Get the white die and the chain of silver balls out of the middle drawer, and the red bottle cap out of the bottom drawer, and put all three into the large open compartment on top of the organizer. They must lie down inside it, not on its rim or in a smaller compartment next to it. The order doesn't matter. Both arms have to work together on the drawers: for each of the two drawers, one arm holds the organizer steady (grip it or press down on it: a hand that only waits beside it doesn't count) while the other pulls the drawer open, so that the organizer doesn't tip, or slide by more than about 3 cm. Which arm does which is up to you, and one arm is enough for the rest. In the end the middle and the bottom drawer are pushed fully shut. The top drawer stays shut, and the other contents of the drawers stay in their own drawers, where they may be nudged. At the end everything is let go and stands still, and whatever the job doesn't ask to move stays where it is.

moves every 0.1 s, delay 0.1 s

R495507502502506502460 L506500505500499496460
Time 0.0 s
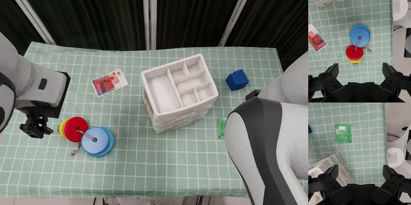C568 R560638286499600500488500401085e547553168 L437638296499600500487500401085e423553179

R490514504505512505460 L513501510500497493460
R486521504507515506460 L521501517501496489460
R486521504507516505460 L525502520501495487460
R486519505507516504465 L527501521501495485460
R486518505508516504474 L526501520500495485460
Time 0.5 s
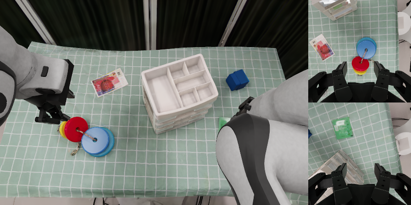C568 R554646288492599510464507407050e546554165 L446638303516599502494503400049e422551185

R487519504508516504484 L527501521501495486460
R486519504509516504493 L527501521501495486466
R485519505509516504500 L527501521501495485476
R485519505509516504500 L526501521500495485485
R487517503507513503500 L526501522501495486495
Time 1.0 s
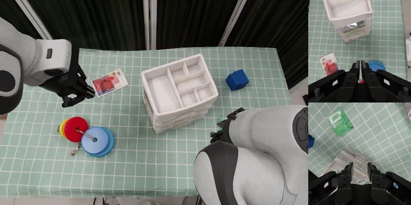C568 R547656291490595528437516424029e544556163 L460638313541591506505505400003e420548195

R489514504506511503500 L527501522501496486500
R489515505506512505500 L527501521501495485500
R490517506508513505500e423515507 L525501521501495485500
R488520506508515507500e436513511 L526500522502495485499
R484522506509515509500e470500518 L525500521501495486499
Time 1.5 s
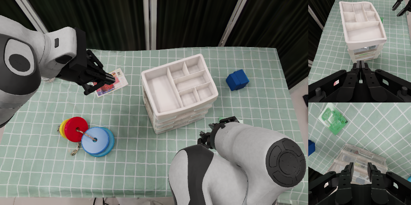C568 R542663293490591540421518441029e532557165 L473638324562577512515504401002e419546206

R488517504507510506500e492494517 L516501514501497492499
R493515503504507506500 L512501511501498493499
R493510504503506507500 L513499511501497492499
R492510504504505507500 L514501512500497492499
R494508503503505505500 L512502510500498495499
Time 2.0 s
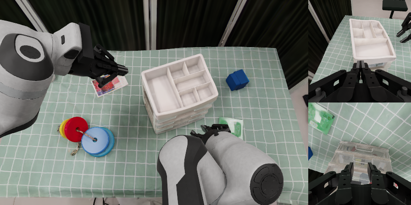C568 R537670294487586550411512456029e527554173 L482639330573566517521502402002e421545214

R496503502502502503500 L506499506501499497499
R496503502501502503500 L503500504501499497499
R497505502501503505500 L504501505500499497499
R495508503501503505500 L507501505500499496499
R496507504501503505500 L507501506500499496499
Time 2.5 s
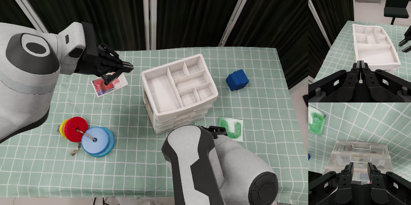C568 R535673295483583554407505463029e528552180 L486639333577561519524501403002e423545218

R495506503501503505500 L506501506500498496499
R496506502501502505500e504496513 L505501505500499497499
R497504501e505496510 L504500503
R499502502 L501500502
hold
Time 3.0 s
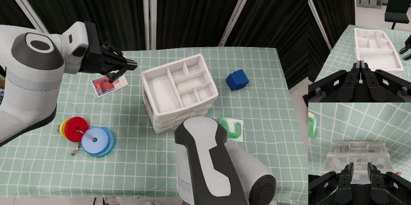C568 R534676296480581555406500466029e528550186 L488639335579558520525500403002e424545221

hold
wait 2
R499508502 L507504502
R499516505 L513507504
R499527510499501500500 L520511506
R500532515498501500500 L522512508
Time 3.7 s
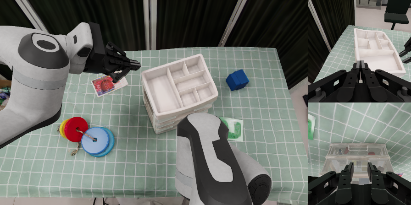C568 R533680297480581555406500465029e528549192 L491641336579557520525499403002e425545223

R499522511 L514508505
R499518511 L509507504
R497518509500500498500 L506506503
R496517509e529501541 L507507503
R499508516e510503527 L505510502
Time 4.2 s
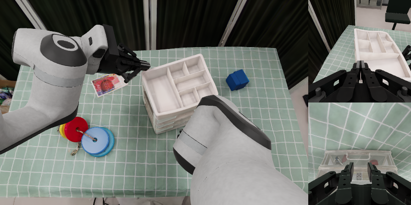C568 R532692302481583553406500466029e532548216 L498646338579557520525499403002e430546229

R496505517e483506511 L501509501
R491505513 L501509500
R493505510 L501507501
R498501506 L501503501
R502500506 L501503501
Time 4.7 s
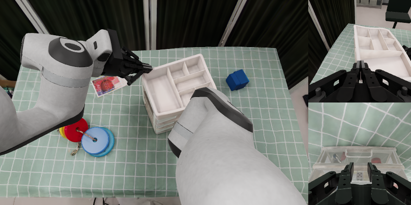C568 R530694307481583553406501466029e528551222 L499649338579557520525500403002e431547231

R500500506 L500504500
R497500508 L500506500
R498500507 L500507499
R500502505499500500533 L500507499
R500503503499500500533 L500507499
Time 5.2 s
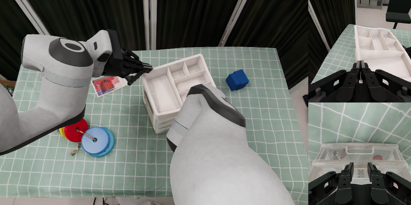C568 R530694310481583553406500466030e526551223 L499649339580557521525500403002e432547232

R500503504500500500529 L500507499
R499502502501500500521 L500507499
R500501501500500501513 L500507499
R499500500500500501509 L500507499
R499500500500499501509e497501499 L500507499
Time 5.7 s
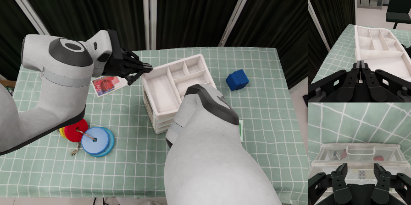C568 R530695311481583553406500466053e524552223 L499649339580557521525500403002e432547232

R499500500500500501509 L500507499
R499500501500500500509 L500507499
R499500501500500500509 L500507499
R499500500500500500509 L500507499
R499500500500500500509 L500507499
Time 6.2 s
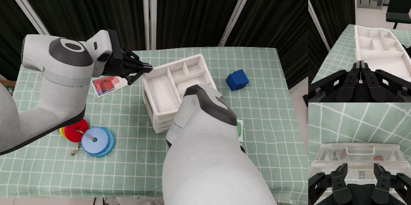C568 R530695311481583553406500466053e524552223 L499649339580557521525500403002e432547232

R499500500500500500509 L500507499
R501500496499500500509 L500507499
R502500491499500499509 L500507499
R506500482497500499509 L500507499
R507500478496499499509 L500507499
R506500483497499499509 L500507499
R504500487498499499509 L500507499
R504500489498500499509 L500507498
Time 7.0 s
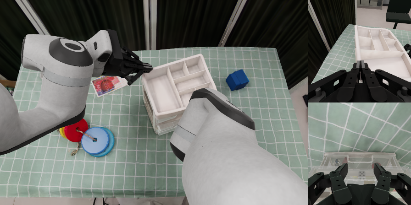C568 R532695303482585549406500466053e532550222 L499649339580556521525500403002e432547232

R504500488498500499509 L500507499
R503499490498500500509 L500507499
R503499492499500499509 L500507498
R502500495499500500508e506499499 L500507498
R502500495499500500508 L500507498
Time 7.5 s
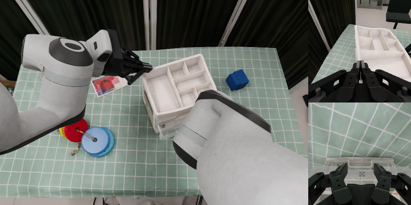C568 R534695299483587547406500466053e538548222 L499649339580556521525500403002e432547232

R502500494499500499508 L500507498
R502499494499500499490 L500507498
R502498496500500500490 L500507498
R501498499500499500490 L500507498
R502499500500500500495 L500507498
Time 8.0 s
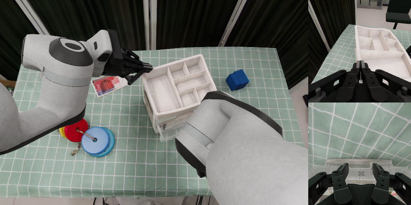C568 R534694297483587546406500466046e541548221 L499649339580556521525500403002e432547232

R503500500 L500507498
R502501499 L499507498
R502501499 L499507498
R502501499 L500507498
L500507498
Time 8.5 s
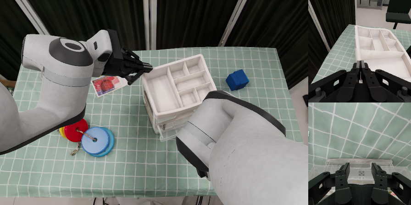C568 R534694297483587546406500466043e542548222 L499649339580556521525500403002e432547232

L500507498
L499507498
L499507498
L500507498
R501499498502501499488 L500507498
R501498495505502498488 L499507498
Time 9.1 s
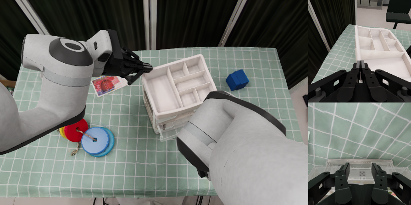C568 R535694297484587547406501466040e540548219 L499649339580556521525500403002e432547232

R501495490506503498492 L499507498
R500492487507503498500e449502456 L500507498
R497487487501500501500e470499458 L500507498
R497488488494496505500 L499507498
R501488495489495507500 L499507498
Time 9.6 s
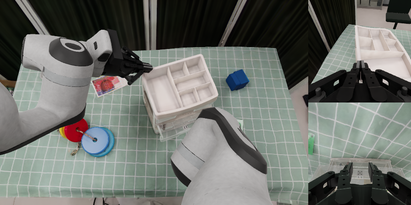C568 R534690291483585550406501467032e531548206 L499649339580556521525500403002e432547232

R504488496489496506500 L500507498
R498484496489497502500 L500507498
R497480498490499498500 L499507498
R499478502488501495500 L499507498
R499476504487501493500e482509460 L499507498
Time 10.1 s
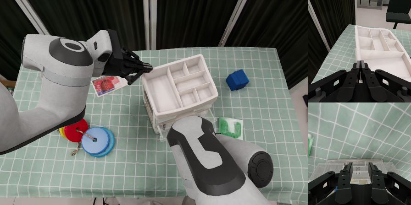C568 R534684291480592535407493463032e535547196 L499649339580556521525500403002e432547232

R499477511486502491500e476509474 L500507498
R499478516487502490500e473508489 L500507498
R496490525492502492500 L499507498
R494502531498502495500 L499507498
R495519521 L500507498
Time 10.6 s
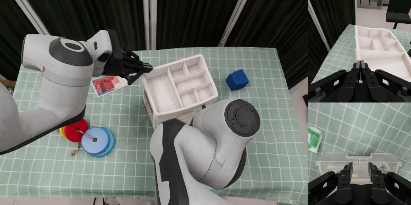C568 R533677298491598520406498466032e529549192 L499649339580556521525500403002e432547232

R498523511 L500507498
R499517504 L499507498
R499511503 L499507498
R500503498500500499500 L499507498
R503500494499500499500 L500507498
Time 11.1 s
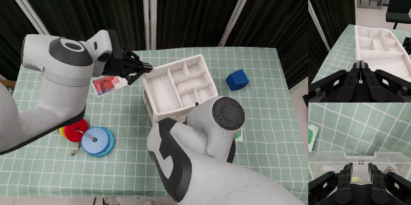C568 R532685302492598520406499466032e534547207 L499649339580556521525500403002e432547232

R505498486497500498500 L500507498
R506498481495500498500 L499507498
R508498476494500498500 L499507498
R508498475493500498500 L500507498
R508498477494500497500 L499507498
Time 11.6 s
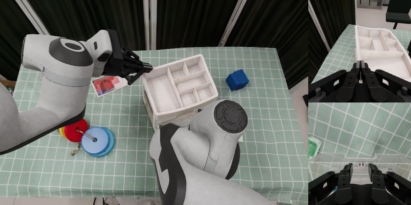C568 R535686293495599512406499466032e530548200 L499649339580556521525500403002e432547232

R506498482495500497500 L499507498
R504498489 L499507498
R502499493499501500500 L500507498
R501499498 L499507498
R499498500e493503496 L499507498
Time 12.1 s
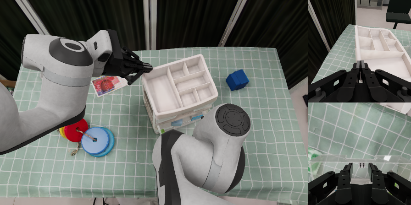C568 R538685285498600505406500467032e526550193 L499649339580556521525500403002e432547232

R497492505500500500500e491504494 L499507498
R496487508 L500507498
R495485511499500500500 L499507498
R497486510 L499507498
R499491506 L500507498
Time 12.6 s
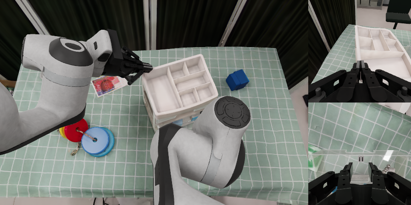C568 R537681288498600504406499467032e523551191 L499649339580556521525500403002e432547232

R500496502 L500507498
L499507498
L499507498
R498498502 L500507498
R498498502 L499507498
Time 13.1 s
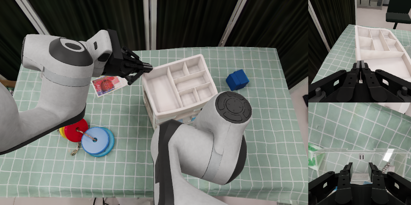C568 R537680289498600503406499467032e523551191 L499649339580556521525500403002e432547232

L499507498
L499507498
L499507498
R499510500499500499500 L500507498
R499519500 L499507498
R500524500498500499500 L499507498
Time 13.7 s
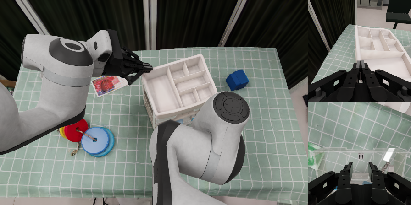C568 R536682289499600503406500467032e523551192 L499649339580556521525500403002e432547232

R502519501 L500507498
R500514501 L500507498
R498511501499499499500 L499507498
R500510500 L499507498
R501506502 L499507498
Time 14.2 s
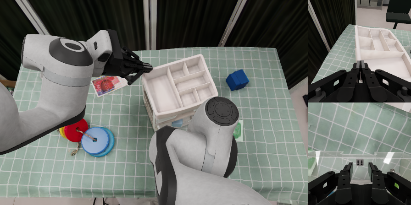C568 R536690288500600500406500466032e528548203 L499649339580556521525500403002e432547232

R500506502 L499507498
R499507501 L499507498
R499508500 L499507498
R501507500 L499507498
R500504501499500500469 L499507498
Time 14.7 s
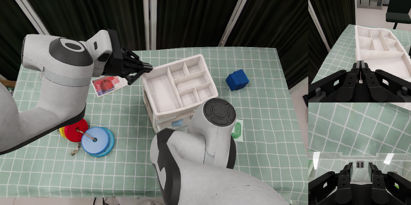C568 R536693288500600500406500466032e530548208 L499649339580556521525500403002e432547232

R500502501499500500469 L499507498
R499500501500500500473 L500507498
R500500500500500500482e496501499 L499507498
R500500500500500500485 L499507498
R500500500500500500485 L499507498
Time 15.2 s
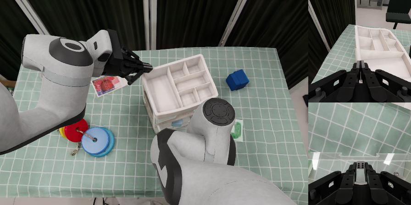C568 R536694289500600500406500467015e531548209 L499649339580556521525500403002e432547232

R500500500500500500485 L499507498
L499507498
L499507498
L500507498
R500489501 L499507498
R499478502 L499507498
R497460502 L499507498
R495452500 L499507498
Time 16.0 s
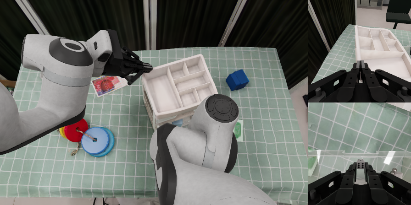C568 R536688289500600500406500467015e526550201 L499649339580556521525500403002e432547232

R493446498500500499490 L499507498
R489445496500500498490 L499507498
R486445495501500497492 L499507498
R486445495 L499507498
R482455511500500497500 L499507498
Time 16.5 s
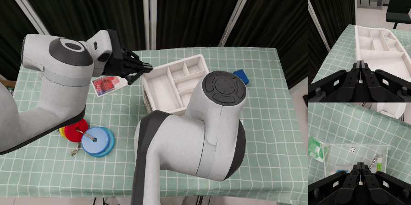C568 R531660289503600502406503466002e515558176 L499649339580556521525500403002e432547232

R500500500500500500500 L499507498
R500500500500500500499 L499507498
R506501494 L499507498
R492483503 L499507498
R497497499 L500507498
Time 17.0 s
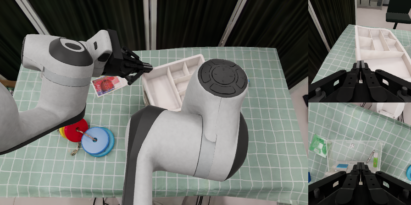C568 R527651289504600503406504466002e514561172 L499649339580556521525500403002e432547232

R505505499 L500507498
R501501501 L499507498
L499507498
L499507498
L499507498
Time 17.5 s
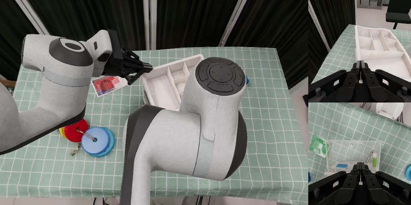C568 R528652289504600503406505466002e515560172 L499649339580556521525500403002e432547232

L499507498
R504509500500502500528 L499507498
R508518500499503501528 L499507498
R514532501499505502525 L499507498
R516539503499507502516 L499507498
R517542503500507502508 L499507498
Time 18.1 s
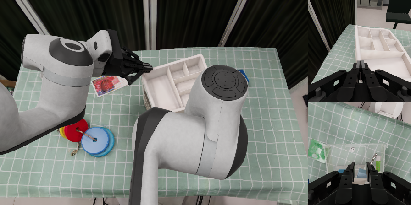C568 R533663289503600500404502473030e516558178 L499649339580556521525500403002e432547232

R516541503500507502500 L499507498
R513532502500506502500 L499507498
R510525502500504501500 L499507498
R504511502 L499507498
R501503501 L499507498
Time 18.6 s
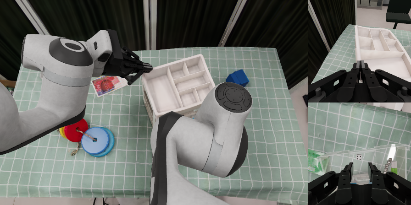C568 R539679289500600499402500481030e519552191 L499649339580556521525500403002e432547232

L499507498
L499507498
L499507498
L499507498
L499507498
L499507498
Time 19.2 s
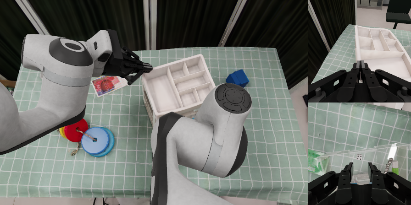C568 R539678289500600500402500482030e520552192 L499649339580556521525500403002e432547232

L499507498
L499507498
R501510500 L499507498
R501521501 L499507498
R502527502 L499507498
R502522503 L499507498
R501515502 L499507498
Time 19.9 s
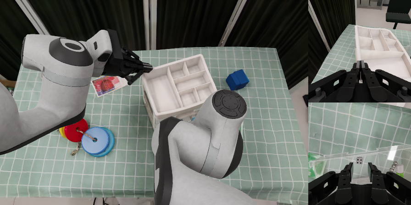C568 R539687289500600500402500482030e523550200 L499649339580556521525500403002e432547232

R500512501 L499507498
R500510501 L500507498
R501507501 L499507498
R500506502 L499507498
R500507501 L499507498
